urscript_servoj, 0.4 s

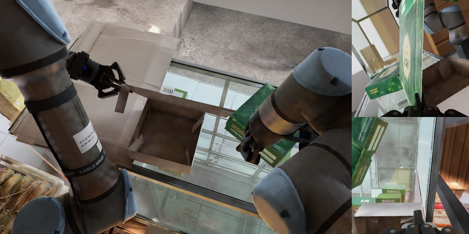R joints -37 -70 -124 -67 97 140, 306 -66 223, -1 20 -98, -100 -5 0, 1. L joints -47 -122 -101 -129 51 202, 438 305 132, -12 -99 -10, -88 16 -45, 2. Camera 5 -2 811, 49 17 -86, 32 -95 0
servoj([-0.6415, -1.2286, -2.1591, -1.1707, 1.6966, 2.4499]) # right
rq_move(253) # right
servoj([-0.8117, -2.1225, -1.7701, -2.2522, 0.8864, 3.5188]) # left
rq_move(250) # left

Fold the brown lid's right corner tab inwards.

servoj([-0.6533, -1.2146, -2.1537, -1.1880, 1.7014, 2.4384]) # right
rq_move(255) # right
servoj([-0.7729, -2.0526, -1.8775, -2.1393, 0.8898, 3.8249]) # left
rq_move(255) # left
